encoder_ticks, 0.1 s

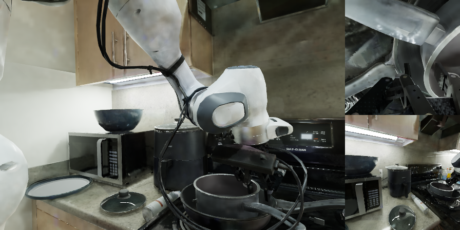R joints 4 6 -28 -135 27 159 -33, 532 -240 97, 35 -4 -94, 22 97 4, 40. Camera -26 -313 318, 85 52 0, 52 -85 -3
2092,2117,1728,507,2355,3853,1675,40

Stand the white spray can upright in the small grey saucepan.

2107,2020,1720,498,2194,3767,1821,66
